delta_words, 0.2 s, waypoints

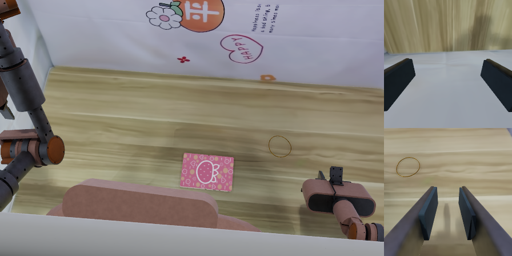R 336 1095 478, 7 69 72, 99 1 -11, 24. L -407 920 595, -2 100 -1, -12 -1 -99, 78. Camera 1170, 0 87 49, 100 0 0

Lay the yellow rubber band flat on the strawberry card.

R left 15 up 3 away 19 tipnear 5 cw 1 close 1 L left 2 up 1 away 1
